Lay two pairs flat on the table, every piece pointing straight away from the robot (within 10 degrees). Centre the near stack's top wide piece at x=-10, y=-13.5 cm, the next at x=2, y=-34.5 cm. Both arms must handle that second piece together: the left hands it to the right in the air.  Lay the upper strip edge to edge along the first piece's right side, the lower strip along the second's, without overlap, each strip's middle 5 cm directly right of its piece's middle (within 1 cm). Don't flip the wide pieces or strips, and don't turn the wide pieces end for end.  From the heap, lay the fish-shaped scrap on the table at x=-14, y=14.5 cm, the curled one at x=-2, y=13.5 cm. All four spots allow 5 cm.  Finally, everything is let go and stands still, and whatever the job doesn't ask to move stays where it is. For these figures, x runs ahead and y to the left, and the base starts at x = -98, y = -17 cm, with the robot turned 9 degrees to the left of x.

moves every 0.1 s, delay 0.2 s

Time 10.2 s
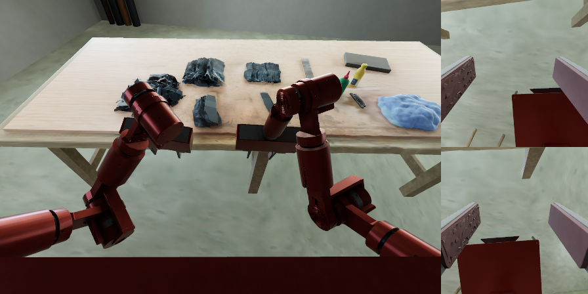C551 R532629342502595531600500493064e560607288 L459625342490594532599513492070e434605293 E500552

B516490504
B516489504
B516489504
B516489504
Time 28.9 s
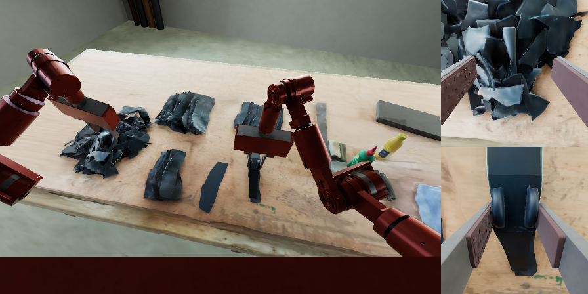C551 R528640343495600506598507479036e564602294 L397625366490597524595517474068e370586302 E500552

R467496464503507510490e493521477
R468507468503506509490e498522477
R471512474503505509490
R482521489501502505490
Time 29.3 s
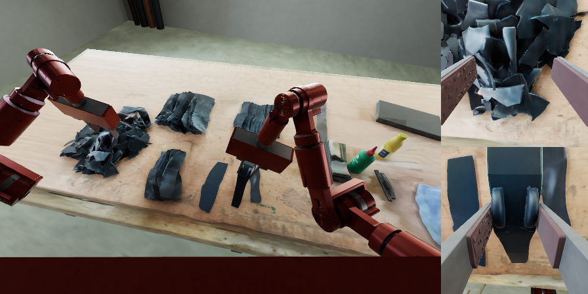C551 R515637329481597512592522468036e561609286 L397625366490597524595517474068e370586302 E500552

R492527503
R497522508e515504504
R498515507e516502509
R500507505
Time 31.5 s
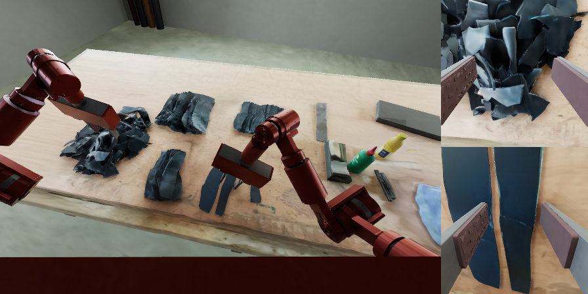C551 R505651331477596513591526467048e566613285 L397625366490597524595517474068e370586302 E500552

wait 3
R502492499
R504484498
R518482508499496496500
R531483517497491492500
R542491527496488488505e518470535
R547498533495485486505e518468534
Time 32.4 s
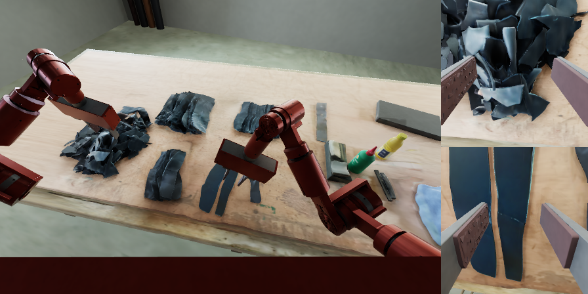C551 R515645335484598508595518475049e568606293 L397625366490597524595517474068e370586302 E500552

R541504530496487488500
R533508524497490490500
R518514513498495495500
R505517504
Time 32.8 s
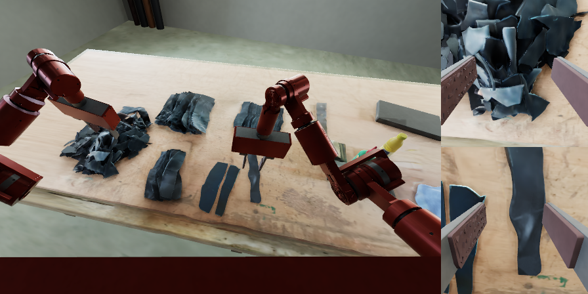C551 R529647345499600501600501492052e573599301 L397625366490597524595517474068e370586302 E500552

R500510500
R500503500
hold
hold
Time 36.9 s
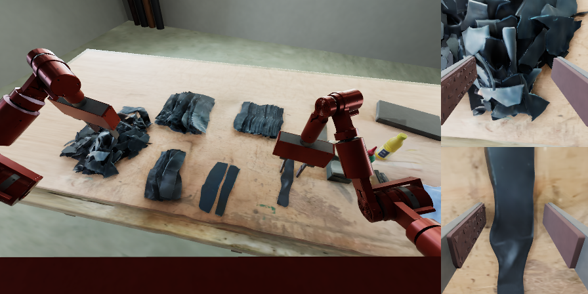C551 R562653343500600501595500468053e592610295 L397625366490597524595517474068e371586303 E500552

hold
R500491500 L500502502501499502494
R500482500 L500504503501497504494
R488473501503492499505 L501510507502495507483
R476467502506483499505 L501514510503494510485
R468467503508477499510 L502515511503494511479
R465469504508475499508 L502515511503494511484
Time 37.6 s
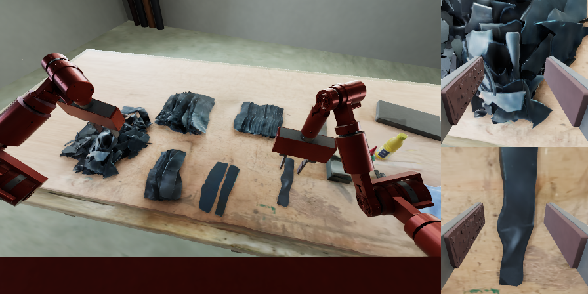C551 R557643343501600505598500479057e589607298 L397629369479594526594527481050e375586304 E500552

R473478503506482499506 L501511508503495508488
R483486502504489500500e486496501 L501507505502497505492
R493494501502495500500e490500498 L501503503501499503500
R498498500
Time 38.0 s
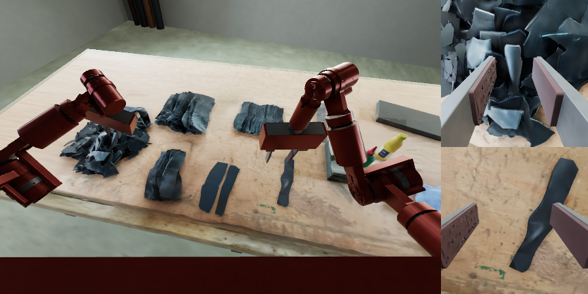C551 R546633344499599514600500508068e583602301 L398634372465590527591539489029e381588306 E500552

hold
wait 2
L498504501
L497509502
L495512502
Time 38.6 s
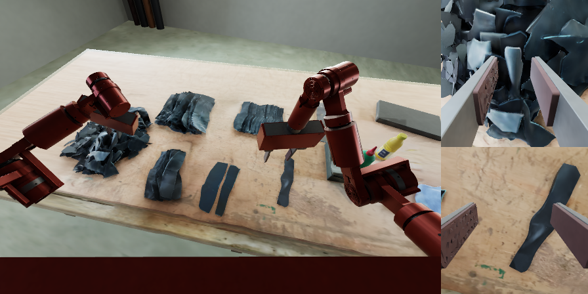C551 R546633344499599515600500509068e582602301 L398634373465589528591539489029e382588306 E500552

L495512503
L495511503
L496509502
L498505501500500500480e503506498
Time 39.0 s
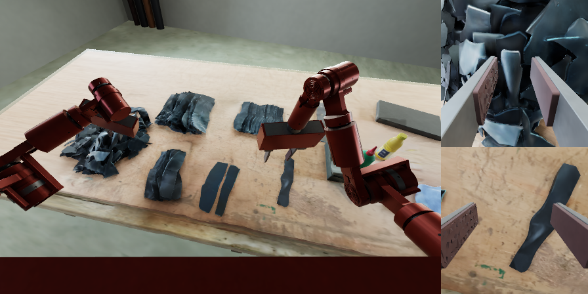C551 R546633344499599515600500509068e582602301 L396639374465589528591539489029e381590305 E500552

L500501500500500500480e504505499
L500500500500500500492
L500500500499500500493
L500500500499500500493
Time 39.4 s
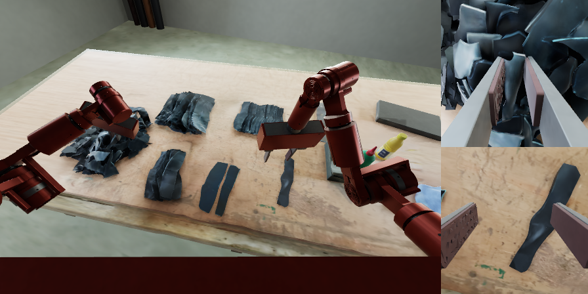C551 R546633344499599515600500509068e582602301 L395641374465589528591539489016e382591304 E500552

L500500500500500500493
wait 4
L500495504
L501491509
L503484510
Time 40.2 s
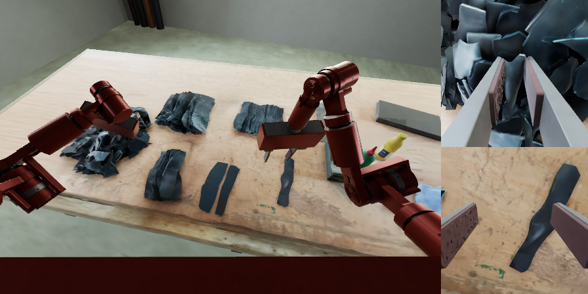C551 R546633344499599515600500509068e582602301 L395640374465590527591539489016e383590305 E500552

L504479510
L509476508499503499490
L514475504498505499490
L527488499495514497490
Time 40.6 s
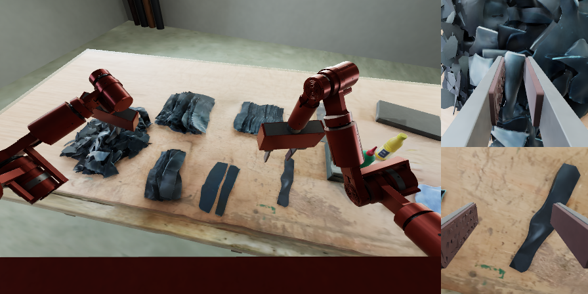C551 R546633344499599515600500509068e582602301 L397633378465590527591539487016e385586308 E500552

L539501495491524494490
L545508492489527493490
L547509491489528493490e515500503
L547509491489528493490e519498503
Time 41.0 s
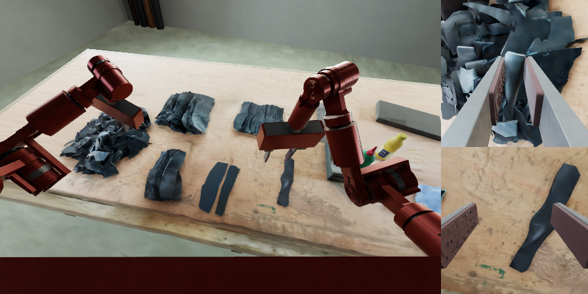C551 R546633344499599515600500509068e582602301 L411631377479595524585530456016e389582310 E500552

L547509491488528493490
L540514492490524494490
L533518494492520495490
L519529496496511497490
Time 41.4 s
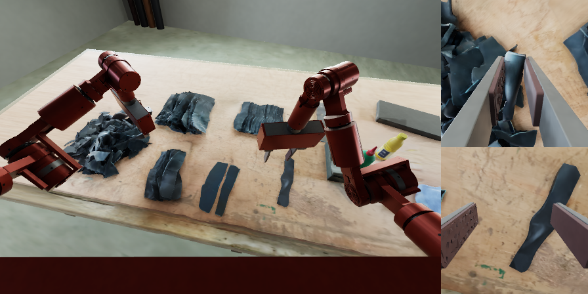C551 R546633344499599515600500509068e582602301 L430635374496599514562513422016e395581311 E500552

L508537498
L501530499
L500519499
L500509500500500501522e505506497
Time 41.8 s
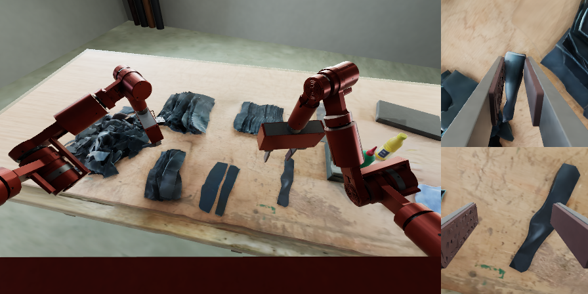C551 R546633344499599515600500509068e582602301 L435649372501600509554508416016e398584310 E500552

L500502500500500500522e505503499
L500500500500500500512
hold
hold
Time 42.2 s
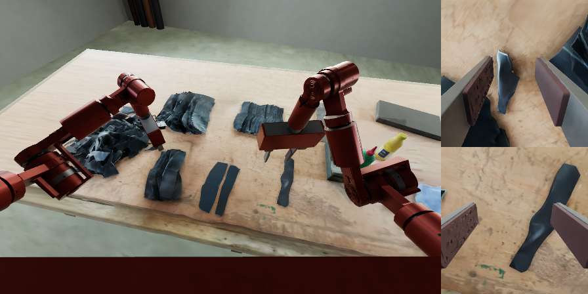C551 R546633344499599515600500509068e582602301 L435650373500599510554508416037e399586310 E500552

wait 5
L500493500
L500485500
L499468500
L499454499
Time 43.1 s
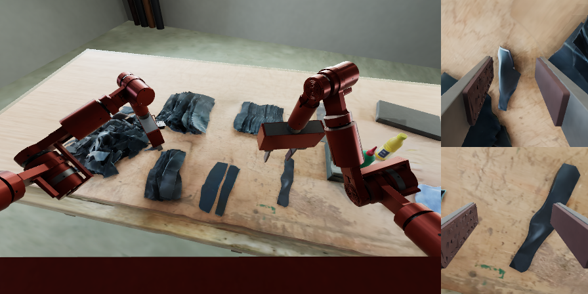C551 R546633344499599515600500509068e582602301 L435648373499600510554509416037e399584310 E500552

L484456494501506499500
L470465487501513498500
L456483481502517497500
L451496478502519497500e447520479
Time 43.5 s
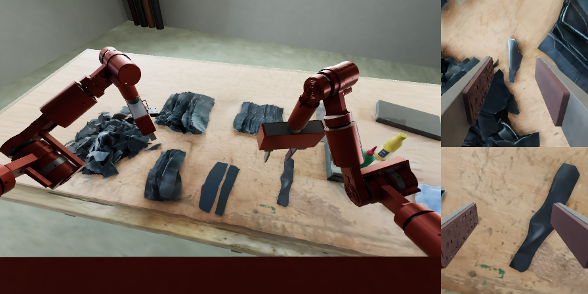C551 R546633344499599515600500509068e582602301 L427630369503599511542509410037e388582309 E500552

L447502475502519497506e447519474
L448501476502520496506
L447501476502520497500
L448501476502519497500
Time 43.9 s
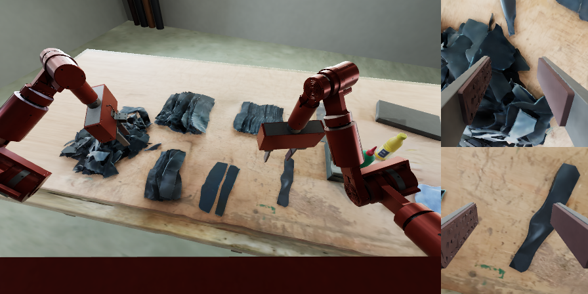C551 R546633344499599515600500509068e582602301 L405630359512599512514510401043e367586299 E500552

L459506481502515497500
L469511486502512498500
L485515493501506499500
L497516499
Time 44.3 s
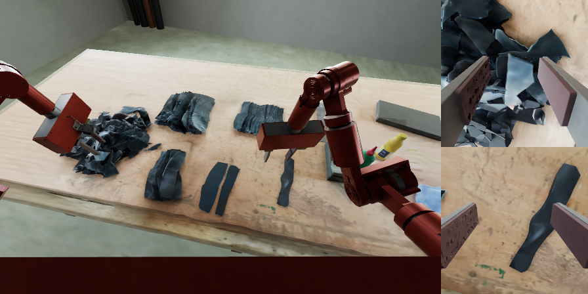C551 R545633344499599515600500509068e582602301 L391632352518598512493513401043e354588290 E500552

L502510501
L501503500
hold
hold
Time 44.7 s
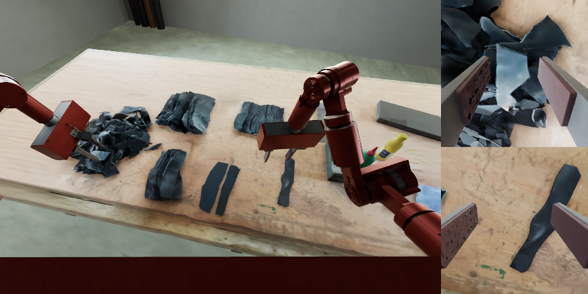C551 R546633344499599515600500509068e582602301 L390636352519598512493514401043e352590287 E500552

L500504501500500500506
L501508501500500500506
L502511501
L502512502
L502511501
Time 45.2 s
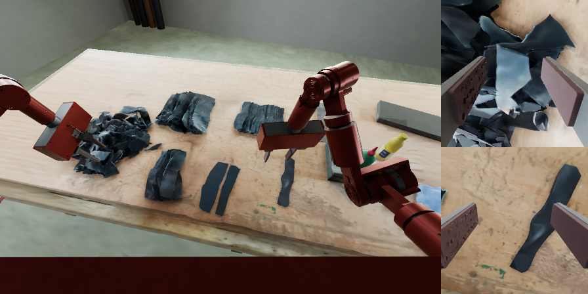C551 R546633344499599515600500509068e582602301 L391639352519597512493514401048e352591287 E500552

L502509501
L501505500499501500476
L500501500500501500476
L500500500500500500489
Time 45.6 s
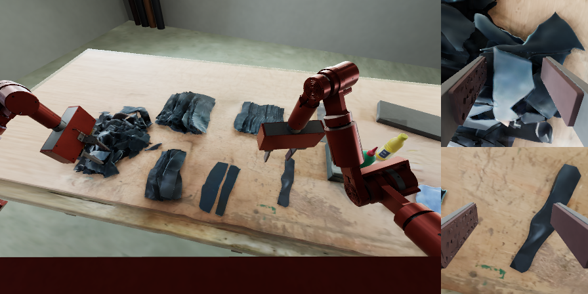C551 R546633344499599515600500509068e582602301 L391642353519597512492514401036e353592286 E500552

L500501500500500500491
L500500500500500500491
L500500499500500500491
hold
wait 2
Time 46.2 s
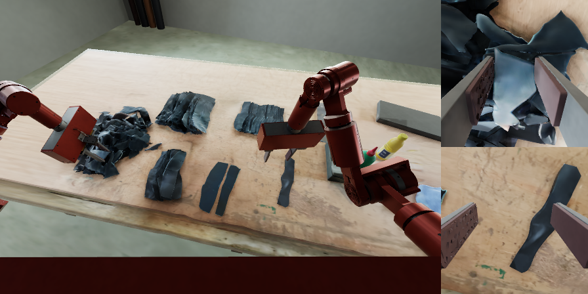C551 R546633344499599515600500509068e582602301 L391642353519597513492514401035e353592286 E500552

hold
L502496497
L503492493
L507482493
L510473496
L525480496498498501490
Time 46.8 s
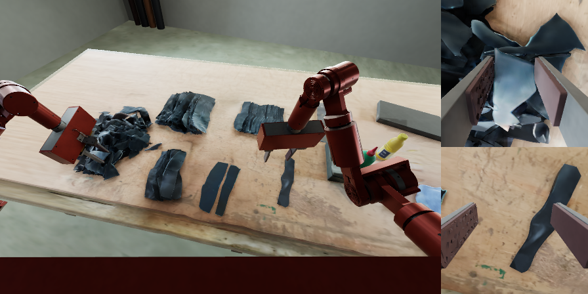C551 R546633344499599515600500509068e582602301 L393640350518598511492513401035e354592287 E500552

L538492494495497502490
L547501492494496502490
L551506492494496502490
L549514492494496501490
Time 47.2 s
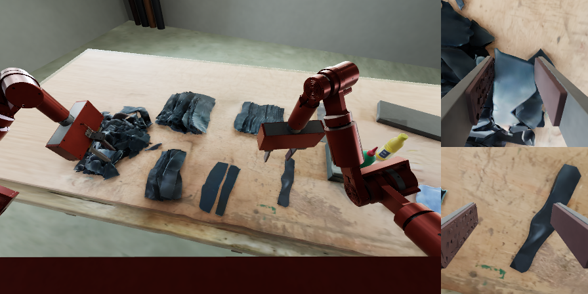C551 R546633344499599515600500509068e582602301 L407634348516598507496507400035e362591294 E500552

L545519492494496501490
L526528495497498501490
L509534499
L500528500
